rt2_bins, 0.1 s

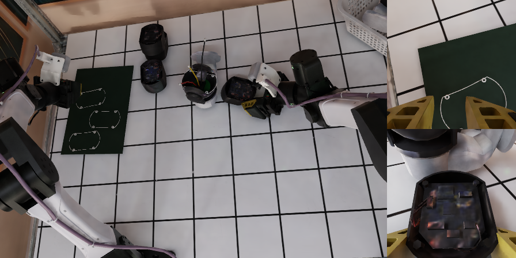R 433 47 19, 23 88 -41, 97 -25 1, 60. L 440 525 71, 64 -9 -76, -22 -97 -7, 25. Camera -10 -20 877, 36 22 -91, 8 -98 -20

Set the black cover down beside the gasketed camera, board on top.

0 129 129 129 129 127 129 138 128 129 128 128 128 129 189
